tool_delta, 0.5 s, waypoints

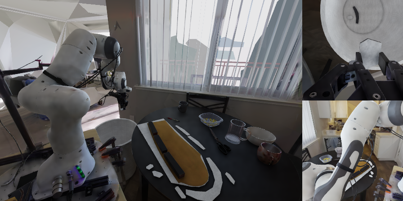R -264 519 1037, -2 100 2, -76 -3 65, 32. Camera 627, 0 39 92, 100 0 0

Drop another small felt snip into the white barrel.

R502495499502500501468
